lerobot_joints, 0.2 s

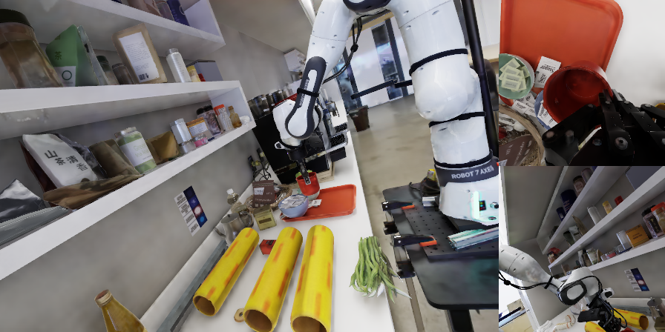R joints -26 4 4 -141 -10 148 -25, 457 -195 190, 3 -10 -99, -19 98 -10, 6. Camera 239 763 543, 41 -89 -20, -87 -32 -37
{"j1.pos": -26.1, "j2.pos": 4.1, "j3.pos": 3.8, "j4.pos": -140.7, "j5.pos": -10.0, "j6.pos": 148.0, "j7.pos": -24.5, "grip.pos": 7}

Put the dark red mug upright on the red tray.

{"j1.pos": -32.3, "j2.pos": 2.1, "j3.pos": -1.6, "j4.pos": -144.0, "j5.pos": -7.2, "j6.pos": 152.6, "j7.pos": -42.3, "grip.pos": 0}
